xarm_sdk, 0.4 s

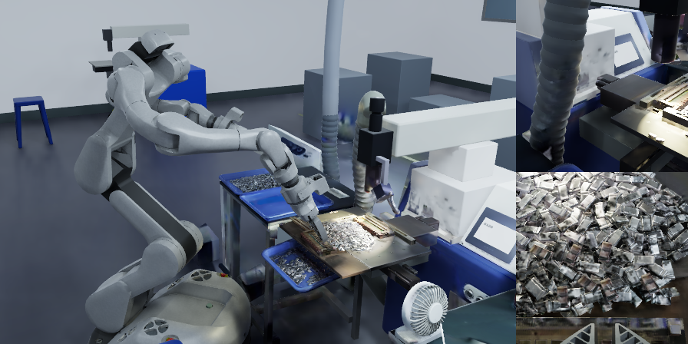R 659 -123 35, 37 32 -87, 65 -76 0, 9. L 348 261 191, 94 0 -33, 0 -100 -1, 119. Camera 955 -1619 811, -31 89 -34, 94 33 0
right.set_servo_cartesian([658.9, -122.8, 35.1, -179.9, -29.6, 40.7])
right.set_gripper_position(66)
left.set_servo_cartesian([348.0, 260.9, 191.0, -178.4, -70.6, -1.5])
left.set_gripper_position(843)

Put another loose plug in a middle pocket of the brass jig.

right.set_servo_cartesian([677.1, -103.5, 55.3, -179.7, -28.2, 32.8])
right.set_gripper_position(60)
